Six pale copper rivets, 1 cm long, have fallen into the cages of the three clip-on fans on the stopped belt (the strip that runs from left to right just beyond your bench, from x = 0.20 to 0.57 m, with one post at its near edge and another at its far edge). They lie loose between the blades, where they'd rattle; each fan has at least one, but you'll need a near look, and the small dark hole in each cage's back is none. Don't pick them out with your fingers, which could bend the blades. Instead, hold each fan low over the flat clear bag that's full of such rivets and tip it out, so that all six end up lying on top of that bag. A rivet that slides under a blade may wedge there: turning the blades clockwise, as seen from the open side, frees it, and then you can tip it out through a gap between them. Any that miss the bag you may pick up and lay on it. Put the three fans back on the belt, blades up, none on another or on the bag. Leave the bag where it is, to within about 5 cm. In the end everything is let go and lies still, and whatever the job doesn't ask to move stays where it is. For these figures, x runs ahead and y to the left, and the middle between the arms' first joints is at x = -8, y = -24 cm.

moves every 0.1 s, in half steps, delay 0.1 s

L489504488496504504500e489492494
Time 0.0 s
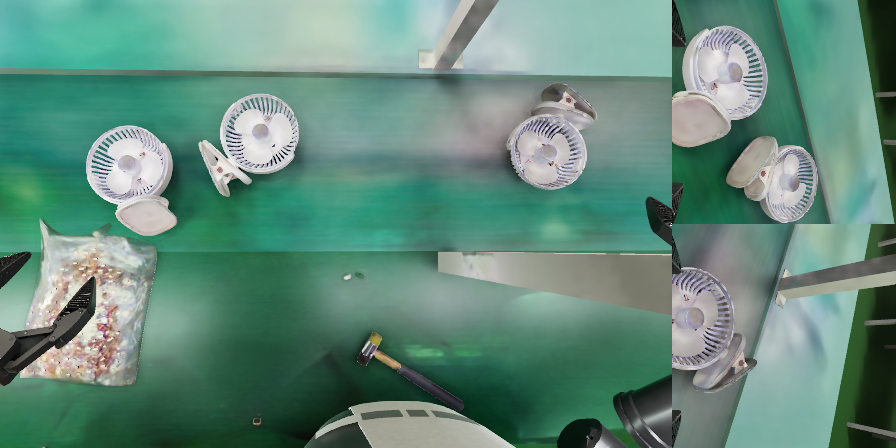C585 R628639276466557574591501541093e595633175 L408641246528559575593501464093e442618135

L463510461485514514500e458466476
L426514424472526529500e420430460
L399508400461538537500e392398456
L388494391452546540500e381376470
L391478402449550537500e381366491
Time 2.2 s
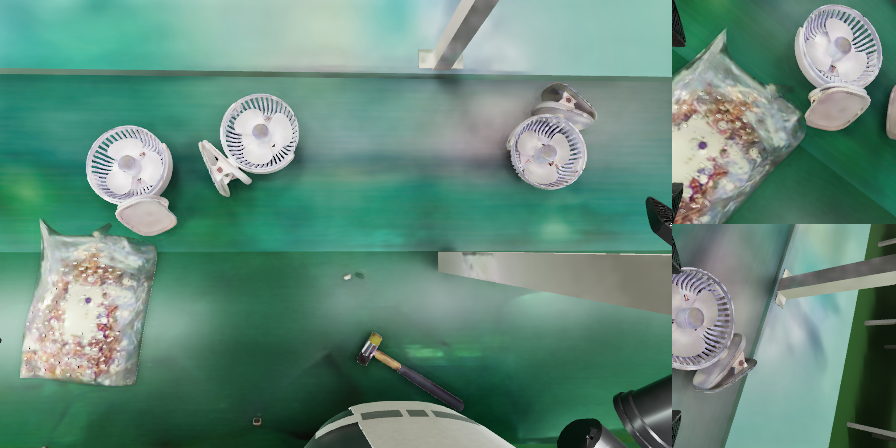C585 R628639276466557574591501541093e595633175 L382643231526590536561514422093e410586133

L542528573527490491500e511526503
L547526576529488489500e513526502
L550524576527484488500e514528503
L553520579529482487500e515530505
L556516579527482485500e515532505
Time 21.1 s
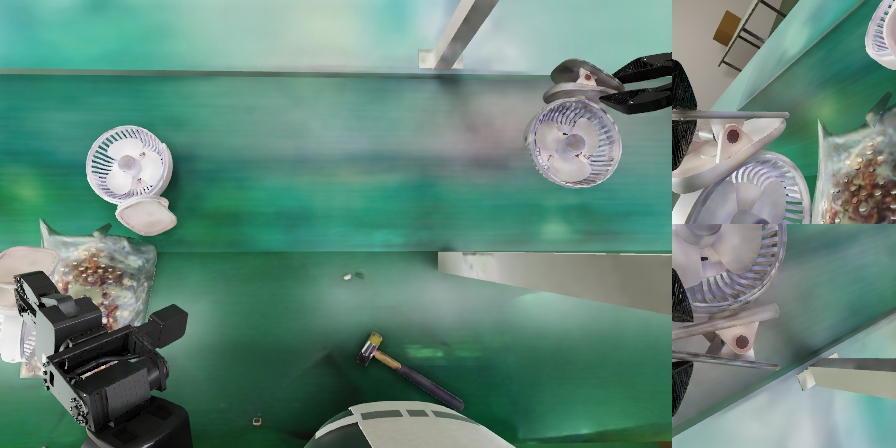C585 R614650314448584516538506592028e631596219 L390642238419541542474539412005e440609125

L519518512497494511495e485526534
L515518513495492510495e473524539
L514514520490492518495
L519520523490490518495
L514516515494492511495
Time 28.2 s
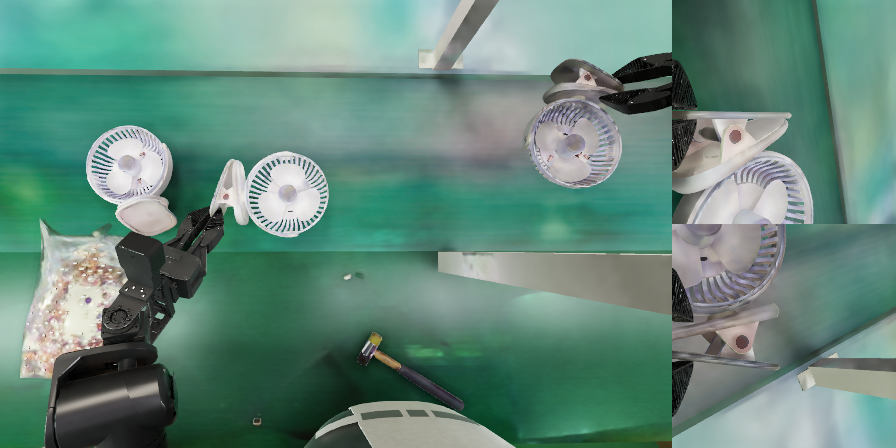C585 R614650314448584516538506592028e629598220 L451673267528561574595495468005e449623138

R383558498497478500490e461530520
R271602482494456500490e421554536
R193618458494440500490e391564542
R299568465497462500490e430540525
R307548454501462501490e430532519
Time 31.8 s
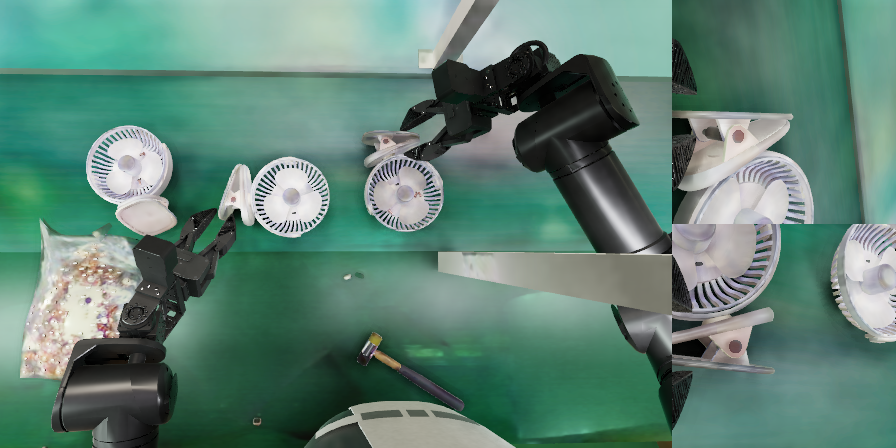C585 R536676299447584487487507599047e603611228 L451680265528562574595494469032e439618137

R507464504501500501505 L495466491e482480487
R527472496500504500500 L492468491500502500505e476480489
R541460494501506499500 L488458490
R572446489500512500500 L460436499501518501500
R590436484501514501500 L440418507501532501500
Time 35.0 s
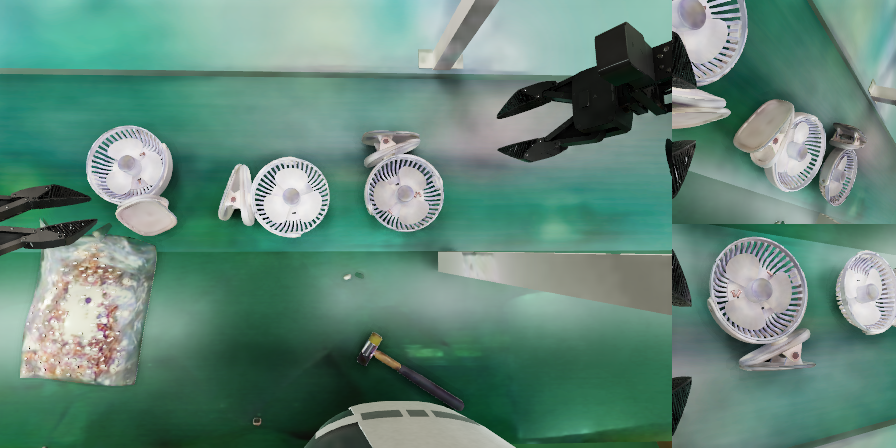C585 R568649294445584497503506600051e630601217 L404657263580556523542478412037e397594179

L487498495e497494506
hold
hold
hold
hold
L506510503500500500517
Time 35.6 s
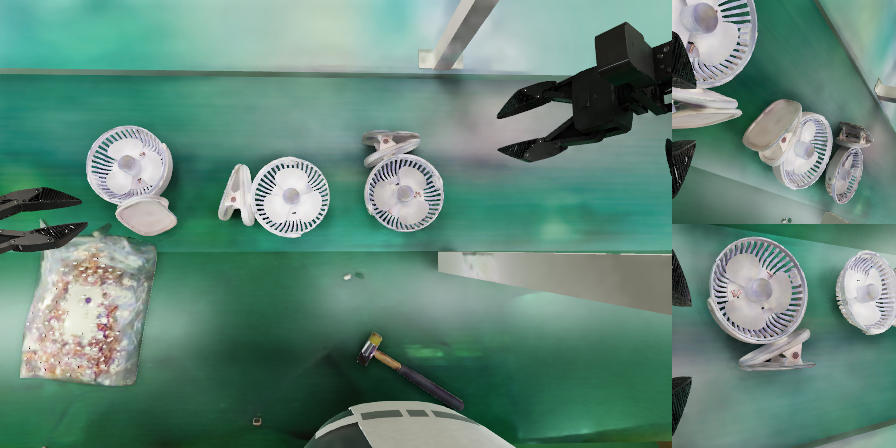C585 R568649294445584497503506600051e630601217 L402657263579556523541478412037e397594180

L513520505501500501517
L520524506503500500513
L521524505501502499505
L521526505e501502507
L520524506e500500506
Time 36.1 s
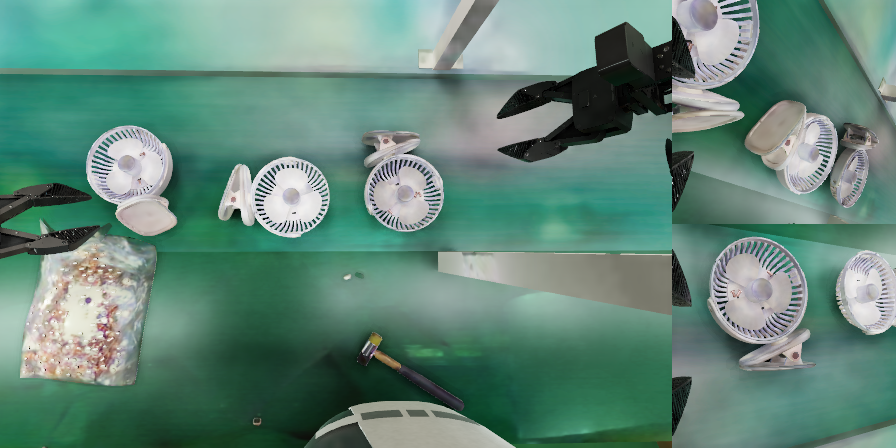C585 R568649294445584497503506600051e630601217 L406662265580556524541479411053e398596181

L517528500
L518524505
L515518505
L515518505
L517522506501500501500
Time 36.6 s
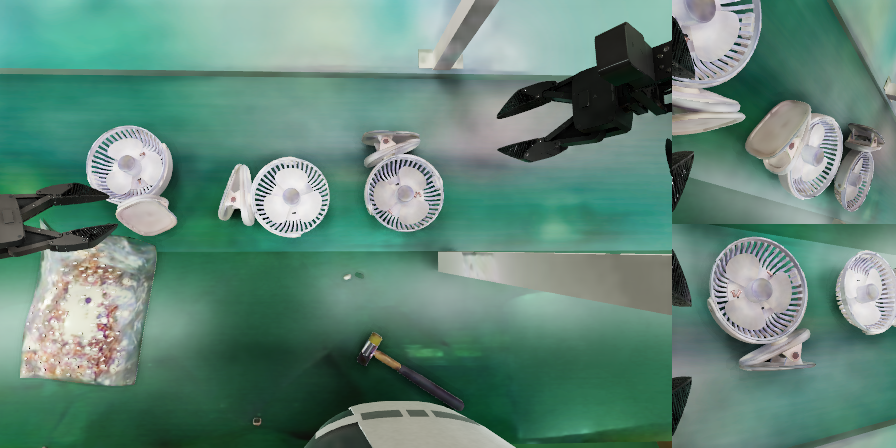C585 R568649294445584497503506600051e630601217 L409667265579557523541479411053e399597182

L520526506
L517516503
L515514505
L518518505
L524522508501500499491
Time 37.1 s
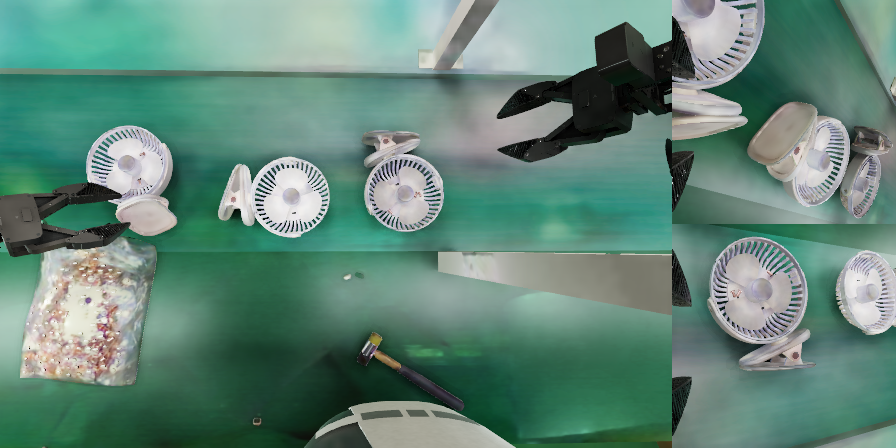C585 R568649294445584497503506600051e630601217 L413672266579557523541479411053e400600182

L524522508501500499491
L518516505501500499493
L508506503500500500460
L503502503500500500460e496494501
L501500501500500500463
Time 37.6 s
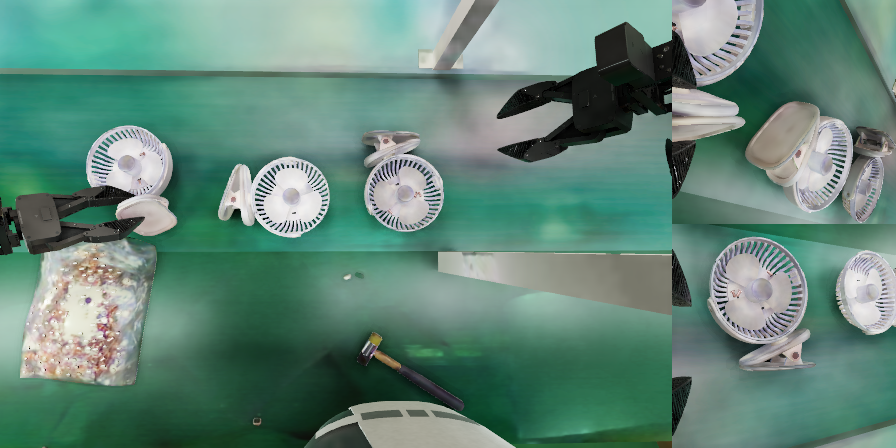C585 R568649294445584497503506600051e630601217 L416676267579556524541479411029e402602183

L500500500500500500472
L500500500500500500472
L501500501500500500472
L503470503
L505440506
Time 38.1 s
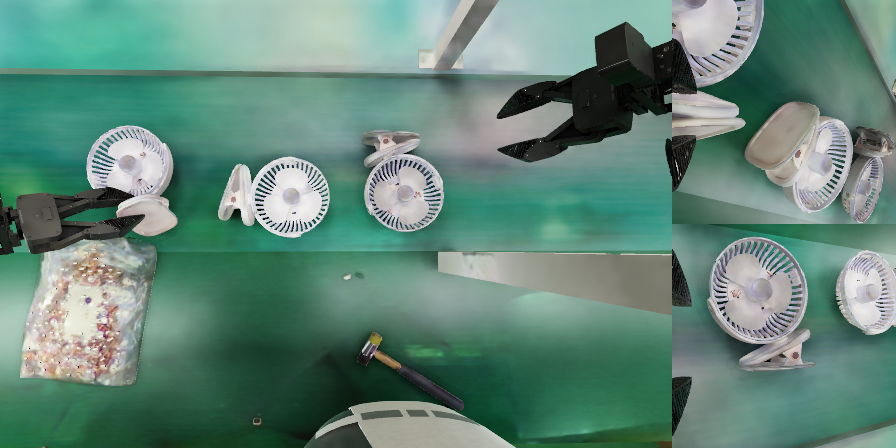C585 R568649294445584497503506600051e630601217 L417674267579556523542478412029e400598182

L503414506
L500408500
L472410474501498501490
L445414450501494501490
L430422437500492503490
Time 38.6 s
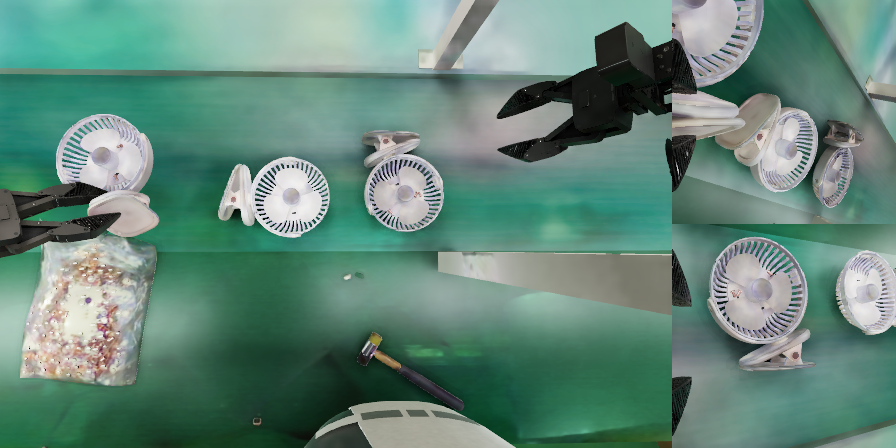C585 R568649294445584497503506600051e630601217 L412653263579556525543479412029e394586172

L430418437501492501490
L434422442503490500490
L436426447503490500490
L439428447503492500490
L438428449503492500490
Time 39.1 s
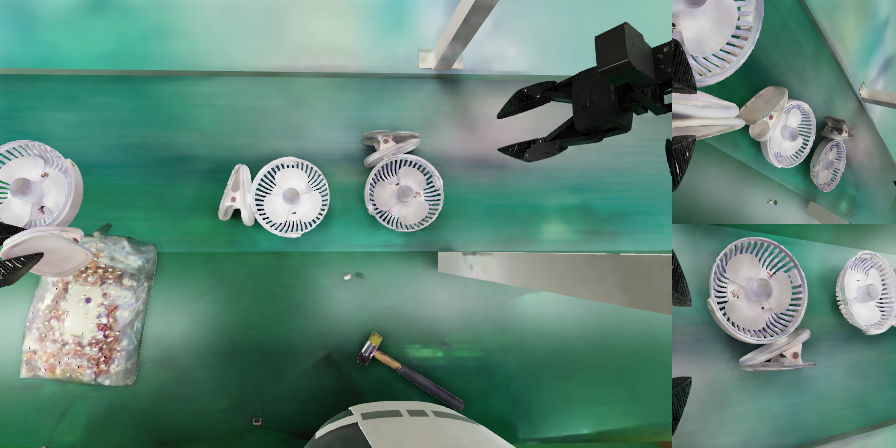C585 R568649294445584497503506600051e630601217 L395635247576557530549479415029e395582159

L461456471503494500490e499480479
L485484493e497482491
hold
hold
L501496504
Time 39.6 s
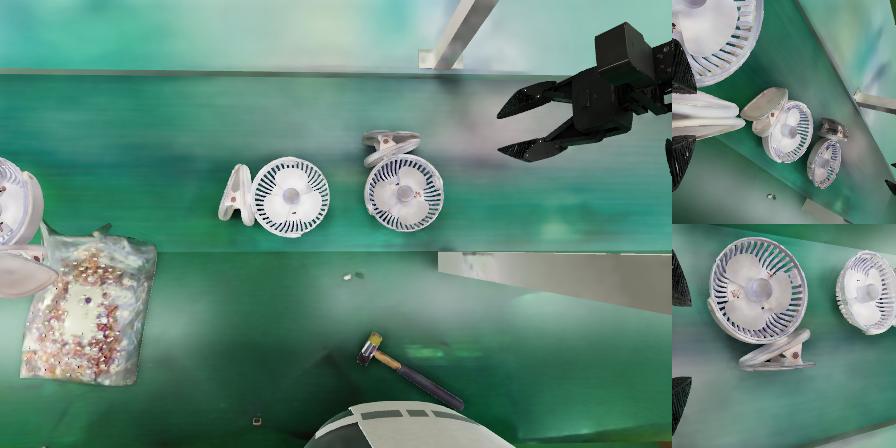C585 R568649294445584497503506600051e630601217 L390630243576557532551480417029e395579155

L501496504
hold
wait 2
L488518487493500504490e497492503
L456562448475504518490e491474508
L418606393452510534490e484454518
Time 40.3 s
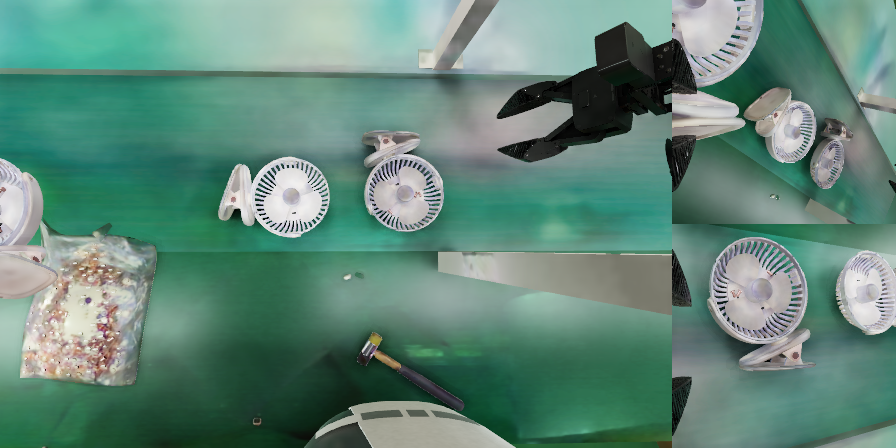C585 R568649294445584496503506600051e630601217 L387634240572563528551478417029e394577157

L397620347437516541490e481446529
L392602327432520539490e482450539
L405570339440520532490e486462538
L438536388458514520490e492478527
L474512450480504508490e497492514
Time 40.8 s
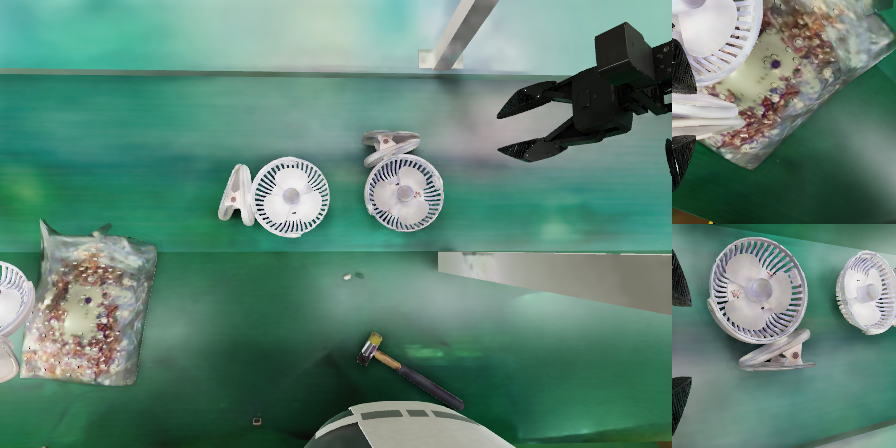C585 R568649294445584496503506600051e630601217 L364656204550585481549454426029e391567163

L493502487493500501490
L499500496
L499500496
L500500494
L500500494
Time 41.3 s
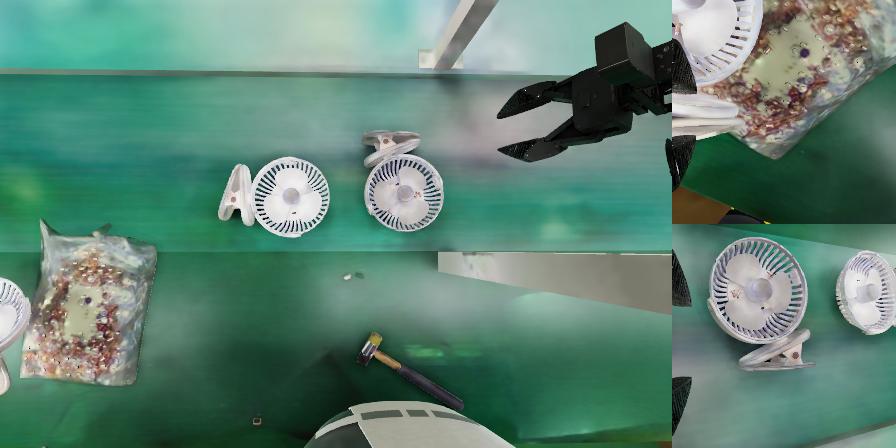C585 R568649294445584496503506600051e630601217 L363656203549584479549453427029e391567165

L499502496
L499502496
hold
hold
hold
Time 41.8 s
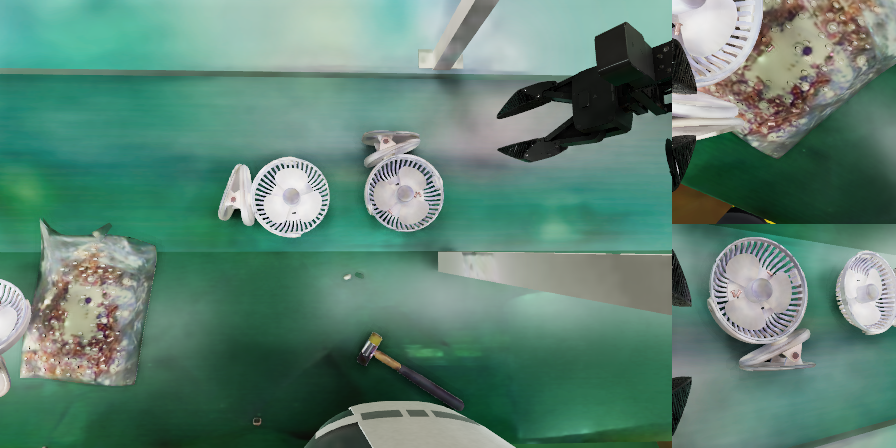C585 R568649294445584496503506600051e630601217 L363656202549584478550452427029e391566165

L501500501501506501490e500500497
L501500501501520504490e500498500
L504500504501538507490e498496504
L504502507500554508490e498496510
L504500513500570508490e497496517
L501498516498582510490e498496518
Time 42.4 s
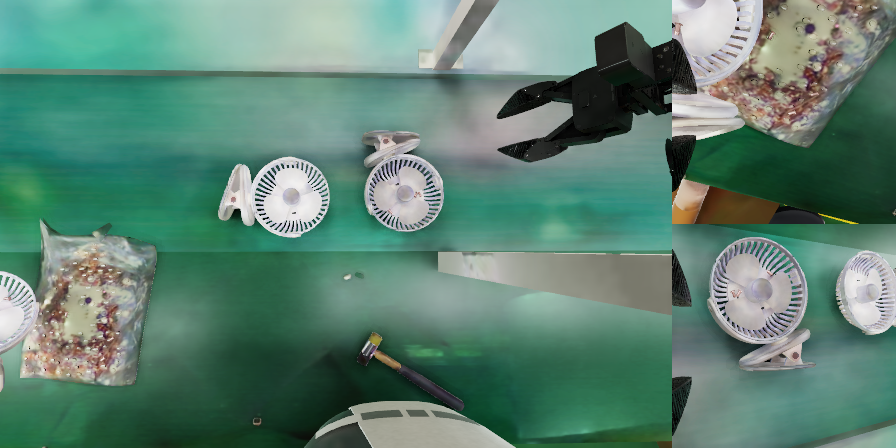C585 R568649294445584496503506600051e630601217 L363657202532587462521454414029e390566166

L498496516495588510490e498494518
L495492518493592510490e497494520
L489488524491594511490e498494518
L487486527488590511490e498496518
L485484528487582510490e498496518
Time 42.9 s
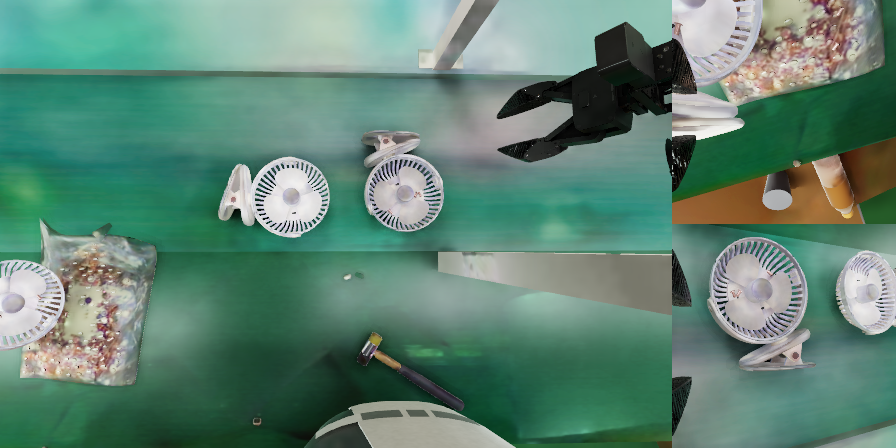C585 R568649294445584496503506600051e630601217 L359654206483584448457446427029e390564170

L485482528487574510490e498496516
L485482528488560508490e500496511
L489486524491544505490e500498508
L493490515496528504490e498498504
L498496507499512501490e500498500
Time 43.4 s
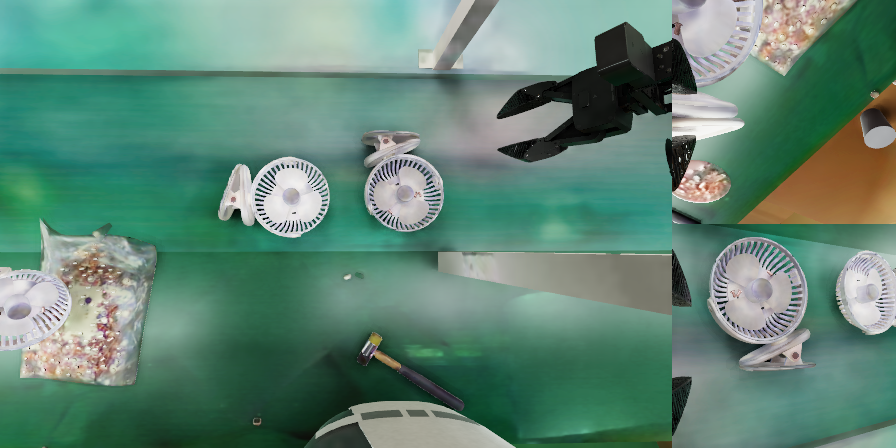C585 R568649294445584496503506600051e630601217 L355650211454577456433437460029e389564173

hold
hold
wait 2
L511502495510506510490
L521502491519510518490
L526502487518510513490
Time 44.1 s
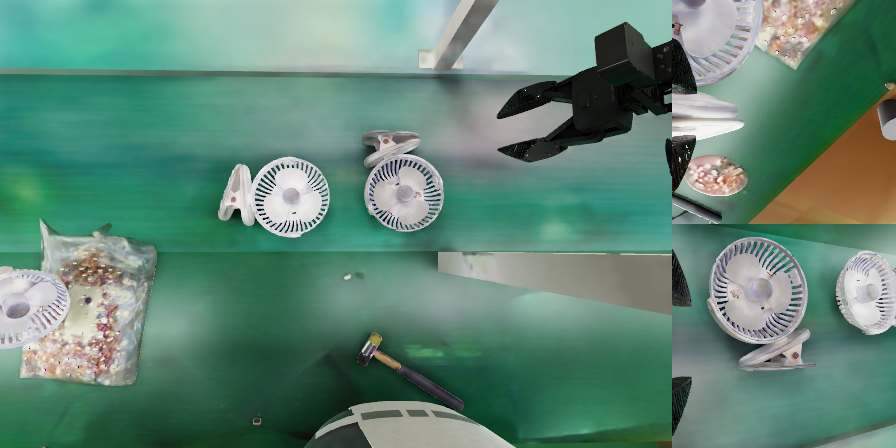C585 R568649294445584496503506600051e630601217 L357650211446576463436435459029e390563168

L524502488517510515490
L524502488521512519490e516486435
L527504488518510513490e514482448
L525502482515510513490
L522502482519510518490
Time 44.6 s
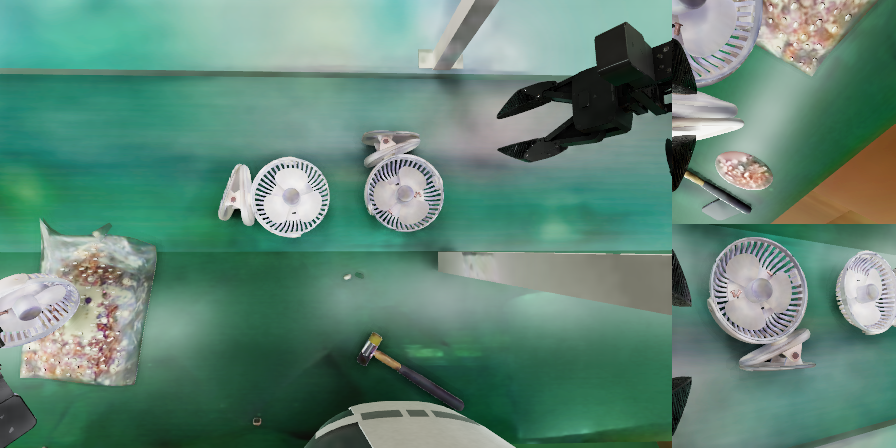C585 R568649294445584496503506600051e630601217 L361650209432571481442433454029e394562152

L525506477517508515490
L525506477518506513490
L522506477521508516490
L525508474518506513490
L526510472517506512490e524494461
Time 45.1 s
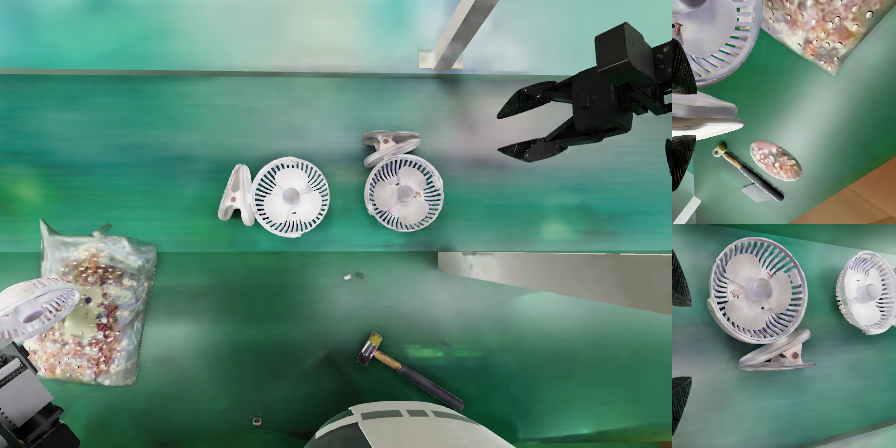C585 R568649294445584496503506600051e630601217 L365651205421562498449433446029e400561139

L523508475521506516490e525496462
L523510472518506513490
L523516470518502510490
L522516471521502510490
L521518469521500510490
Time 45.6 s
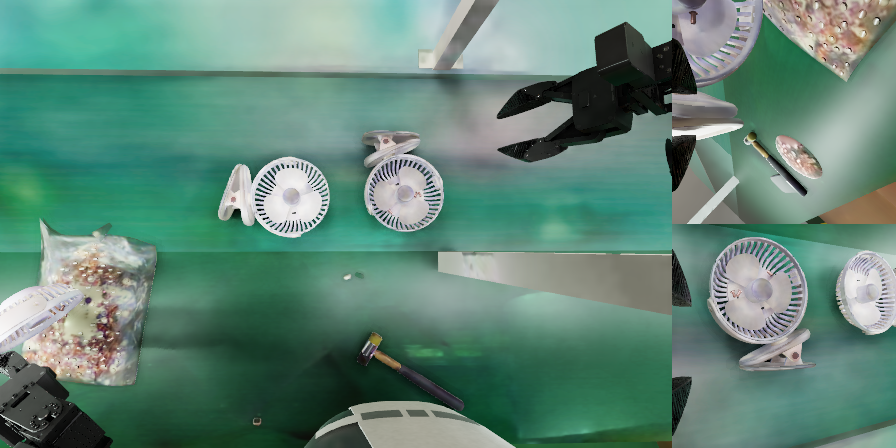C585 R568649294445584496503506600051e630601217 L370651201414548514455438436029e407563130

L516520468521500510490
L516518471522500512490
L518520469521500510490
L514522471524500508490
L512526472527502508490e553542463
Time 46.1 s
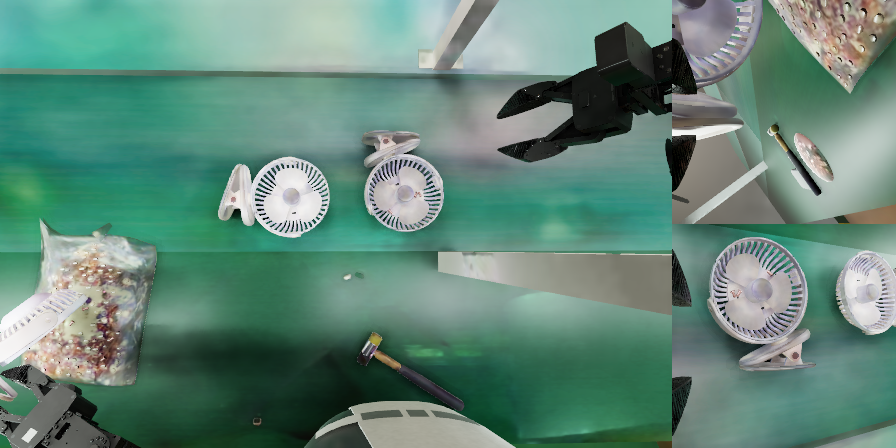C585 R568649294445584496503506600051e630601217 L373654196410535525459448425029e415570122

L511524473524500508490e550542469
L508528476524500502490
L503526483528504501490
L502524482524504502490
L502528482525504501490
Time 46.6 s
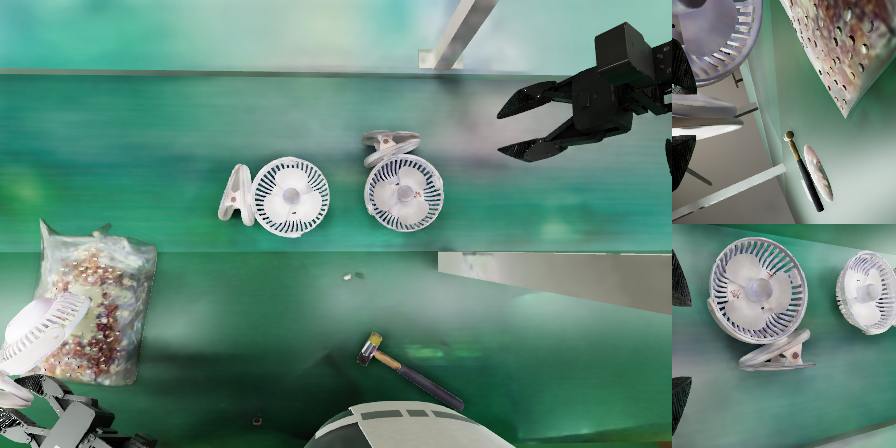C585 R568649294445584496503506600051e630601217 L374660191409524535458465416029e425580116

L500528486528508498490
L499526484523506498490
L490522495517512486490
L486520508516520476490
L489506505509514486490
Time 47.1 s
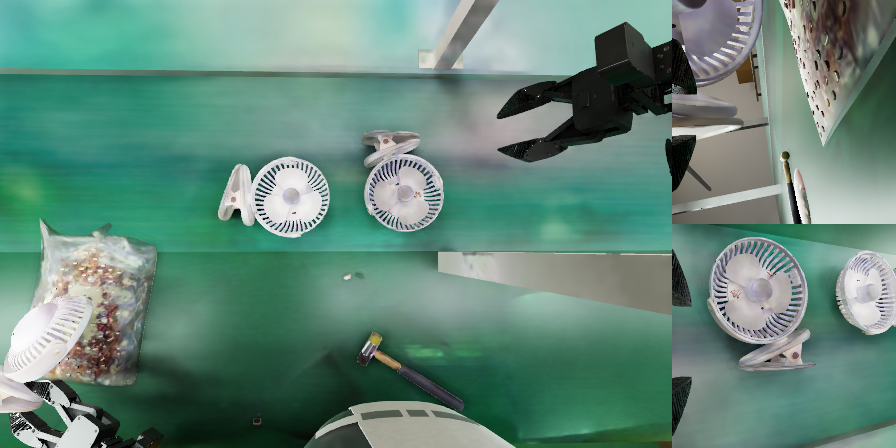C585 R568649294445584496503506600051e630601217 L373666190416524549447488416029e428585116

L489508505506516483490
L485512514509522475490
L488504508505516485490
L494484508486508485490
L493468513471504481490
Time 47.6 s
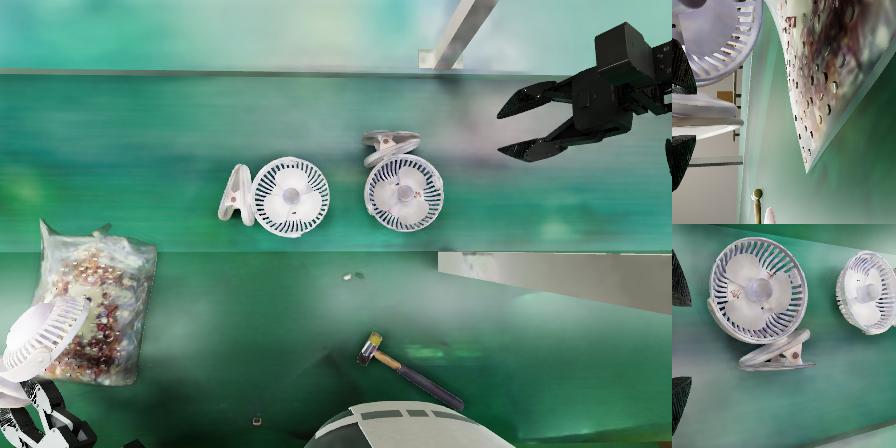C585 R568649294445584496503506600051e630601217 L369668190426537557438497421029e417573123

L495450524465504483490
L501448521465502486490
L502450517468502489490
L505450514471502489490
L503450511472500491490
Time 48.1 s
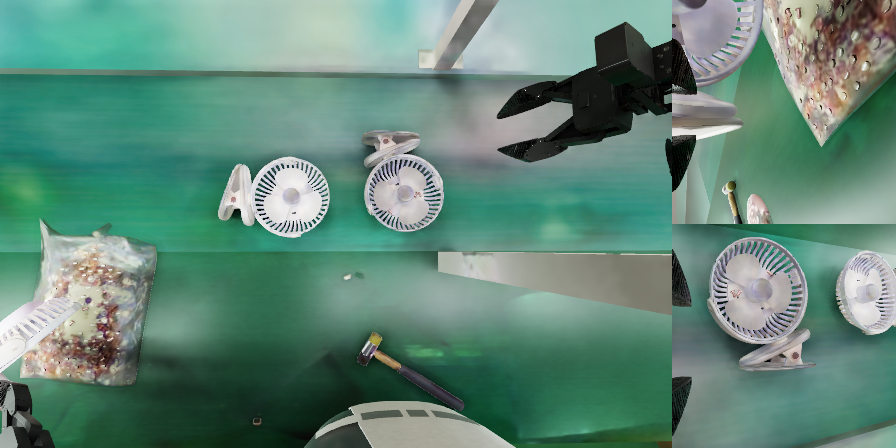C585 R568649294445584496503506600051e630601217 L368657193433562541437481425029e404544137

L500446511473500492490
L500464511486502497490
L498480513
L500496503
hold
